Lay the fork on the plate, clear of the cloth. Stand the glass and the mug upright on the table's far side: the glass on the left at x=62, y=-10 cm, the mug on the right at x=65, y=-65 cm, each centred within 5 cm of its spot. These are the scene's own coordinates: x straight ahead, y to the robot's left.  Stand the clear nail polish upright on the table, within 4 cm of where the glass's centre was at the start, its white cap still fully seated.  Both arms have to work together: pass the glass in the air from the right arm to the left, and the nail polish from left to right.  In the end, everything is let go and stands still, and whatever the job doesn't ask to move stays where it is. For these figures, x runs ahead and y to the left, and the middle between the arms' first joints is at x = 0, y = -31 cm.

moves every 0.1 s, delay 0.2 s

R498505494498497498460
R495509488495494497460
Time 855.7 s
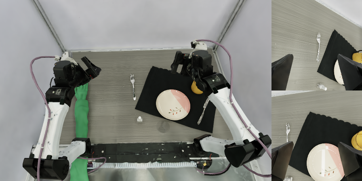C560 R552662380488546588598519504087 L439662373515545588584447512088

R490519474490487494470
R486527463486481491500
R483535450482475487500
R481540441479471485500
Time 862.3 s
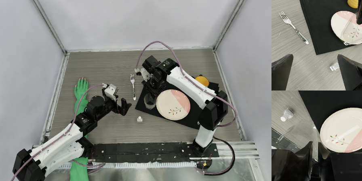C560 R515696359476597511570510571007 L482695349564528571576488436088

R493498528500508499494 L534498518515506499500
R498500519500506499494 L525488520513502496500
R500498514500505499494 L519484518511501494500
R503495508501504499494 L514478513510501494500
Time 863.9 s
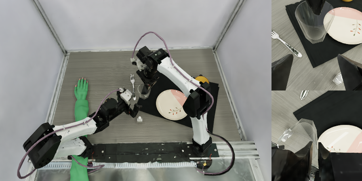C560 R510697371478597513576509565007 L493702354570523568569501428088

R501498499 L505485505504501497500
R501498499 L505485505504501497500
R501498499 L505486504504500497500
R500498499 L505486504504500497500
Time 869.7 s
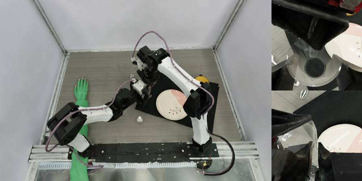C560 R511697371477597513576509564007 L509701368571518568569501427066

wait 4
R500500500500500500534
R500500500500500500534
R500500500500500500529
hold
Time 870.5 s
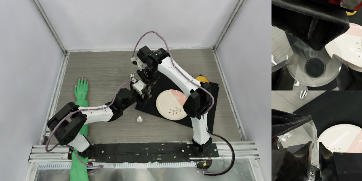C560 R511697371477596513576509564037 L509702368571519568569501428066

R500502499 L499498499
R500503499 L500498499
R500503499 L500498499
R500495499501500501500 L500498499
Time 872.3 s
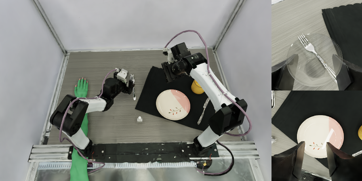C560 R544687377479587545592503538039 L482710394551525582585500447066

R565521541518521501500 L452491580506483498490
R561519539517520500500 L449494579506482499490
R558517538517518500500 L447496578505481499490
R548516534515515500500 L449500572503481499490
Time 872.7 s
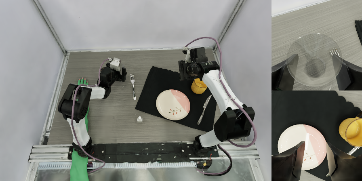C560 R568693386492579561599501512039 L466712420534522591594501465066

R543518530514513500500 L453505566502483499490
R529521524511509499500 L465516551500487499490
R518526520509506499500 L474524539500491499490
R507525516506503499500 L484530526499494499490
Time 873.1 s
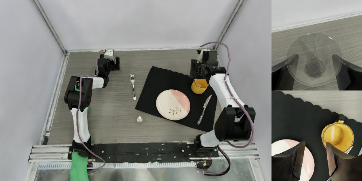C560 R583698392502572569600500496039 L453715441518518597598502481066

R503524513504502500500 L490528520500497499490
R503518512503502500500 L492515515502498498490
R503517510 L492503513504498498490
R503517508 L491503507502498498490
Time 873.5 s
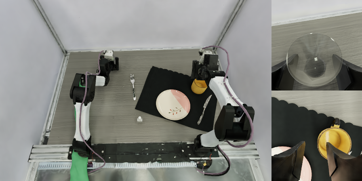C560 R584701394503568573600500495039 L451726447515520597599503484066

R503518506 L491503506
R502519505 L491503505
R502519505 L491503504
R502519505 L491503504
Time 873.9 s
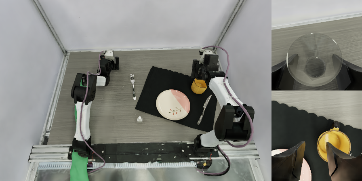C560 R584700395503567574600500495039 L451726448515518597599502484066

R502519505 L491503504
R502519505 L491503504
R502519505 L491504504
R502518504 L491504504
R501511502 L493503503
R501503502 L495503501
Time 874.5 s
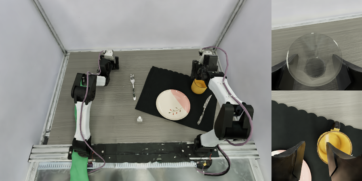C560 R584704396504569573600500494039 L450726448514517597599502485066

R501497502 L496503501
R500497502 L496503501
R500498501 L496504501
L496503501
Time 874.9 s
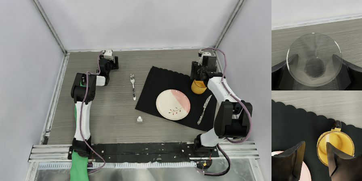C560 R584705396504569573600500494039 L450726449514517597599502485066

L496504501
L496503501
L496504501
L496504501
L496504501
L496504501
L496503501
L497504500
L497504499
L498504499
L498503499
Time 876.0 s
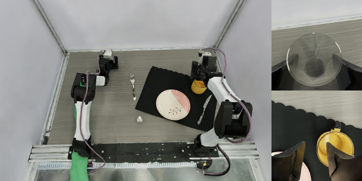C560 R584705396505568573600500493039 L450726449514517598599501486066

L498503499498500501522
L498504499498500500522
L498504499498500500521
L499503499
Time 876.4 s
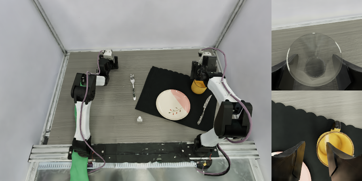C560 R584705396505568573600500493039 L449726449514517598599501486084

L500504499
L501503499
L501504499
R500504500 L499499490
R501509499 L498494481
R501517499 L495485463
R501523498 L493471448
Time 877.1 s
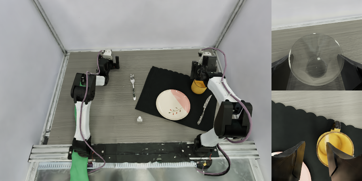C560 R584705397505568573600500493039 L449727448513518597599501486086

R502526499 L495447440504503500500
R502527501 L497435437507505499500
R503527502 L509444430507515500500
R503525502 L521460423504526500500
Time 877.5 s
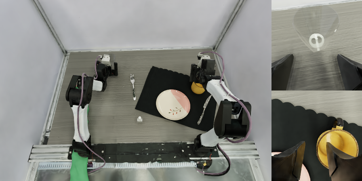C560 R584711395505568573600500493039 L446725433513525596599501486086

R503520502 L533476417502536502500
R503515502 L541485413501542503500
R503510502 L546488410500545503500
R503508502 L548490407500547503500
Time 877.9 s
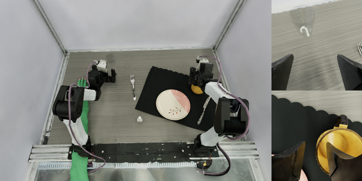C560 R584717395505568573600501493039 L450714411531522592595501468086

R503507501 L547494404498548503500
R502508500 L546499400497549504500
R502509499 L545505397495549504500
R502509499 L544508393493549504500
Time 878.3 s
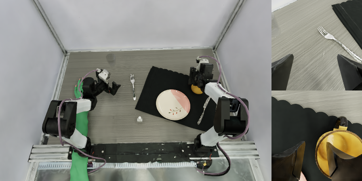C560 R585717396505567574600501493039 L463707386568520571571505430086

R502509498 L544511390492549504500
R502509498 L543513388491549504500
R502509498 L538517394490545504500
R502509498 L532520401489540504500
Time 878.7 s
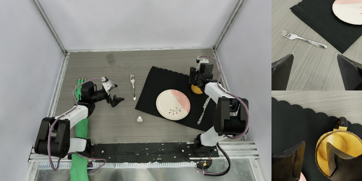C560 R585717396505567574600501493039 L475703362590522538537509407086

R501509498 L527528421489531504500
R501509498 L524534438491523503500
R501508498 L517534457492515502500
R501506498 L512533470493509501500
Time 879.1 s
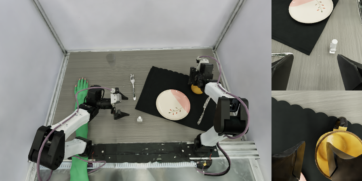C560 R585717396505567574600501493039 L485705344596526510508507401086

R501506498 L506520482496505500500
R501506498 L503511487498503500500
R501506498 L501506487498503500500
R501506499 L500507486496503501500
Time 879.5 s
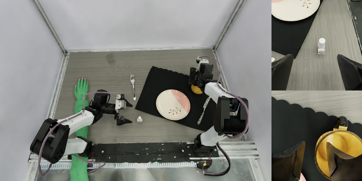C560 R585718396505567574600501493039 L489713338596528501501503400086

R501506499 L500508485495503501500
R500505499 L500508484495503501500
R500504499 L500508484495503501500
R500503499 L499509484495503501500
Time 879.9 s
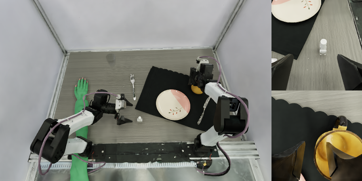C560 R585718396505567574600501492039 L489712338596527502501505400086

R499503499 L499509484495503501500
R500503499 L499509484495503501500
R500503499 L499509484495503501500
R500503499 L499509484495503501500
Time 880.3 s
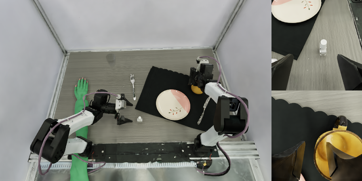C560 R585718396505567574600501492039 L489712339596527502501505400086

R500503499 L499510484495503501500
R500503499 L498510484495503502500
R500503499 L498510483495503502500
R500503499 L498511483494503502500
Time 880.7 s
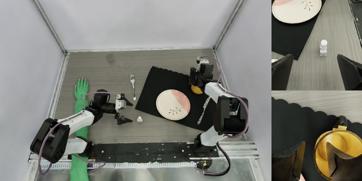C560 R585718396505567574600501492039 L489712339596526502501505400086

R499503499 L498511483494503502500
L498510483494503502500
L498511483494503502500
L498511483494503502500
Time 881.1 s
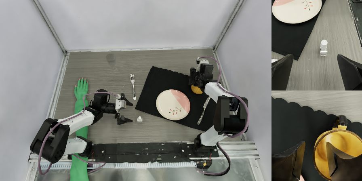C560 R586719395505568573600500493039 L489712339596526502501505400086

L498510483494503502500
L498510483495504502500
L498510483494503502500
L498511483494503502500
L498511483494503502500
R499499500500501500460 L498511483494504502478
R499499500500501500460 L498510483494504502478
R499499500500501500474 L498510483494504502483
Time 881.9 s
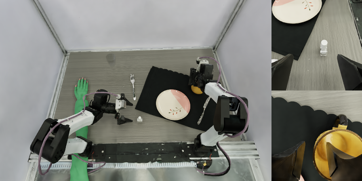C560 R586719395505568573600500493026 L489712339596526502501505400081

R499499500500500500490 L498510483494503502500
R500499500500500500490 L498510483494503502500
R500499500500501500490 L498510483494503502500
L498510483495503502500
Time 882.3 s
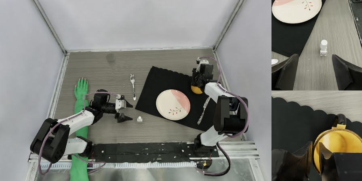C560 R586719395506568573600500492010 L489712339596527502501505400065

R499490500 L503518483495503502500
R500480500 L508525483495502502500
R500468500 L514533486495501501500
R500455501 L517537490496500501500
R500451503 L519534494499498499500
R501447506506500500490 L520529497502498498500
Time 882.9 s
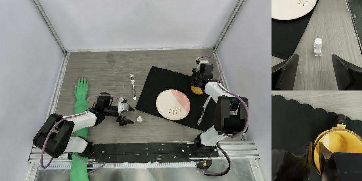C560 R586719394505572569600500492010 L492721335596529499499499400065

R501452508508500499490 L518519499503498497500
R501459509509500499490 L515511501504498497500
R500464510509500499490 L509502501504498496500
R501466510509501499490 L505498499503499497500
